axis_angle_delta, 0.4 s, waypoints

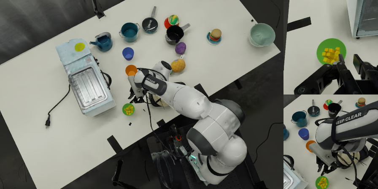R 437 324 123, -20 63 -75, 98 10 -18, 25. Camera 182 340 1389, 21 -7 -98, -30 -96 0

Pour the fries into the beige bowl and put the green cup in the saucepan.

position: -0.7 2.1 -2.6; rotation: -0.45 -0.85 0.28 0.5; gripper: 2.5
